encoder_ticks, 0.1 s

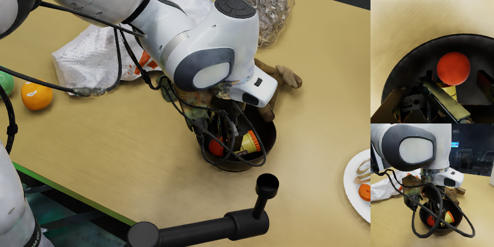R joints -27 0 -3 -143 -2 144 15, 402 -232 40, -2 -1 -100, 70 71 -2, 58. Camera -214 -512 863, 56 34 -75, 52 -86 0
1741,2048,2016,417,2026,3685,2221,58

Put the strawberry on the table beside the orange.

1741,2056,2016,400,2028,3718,2203,58
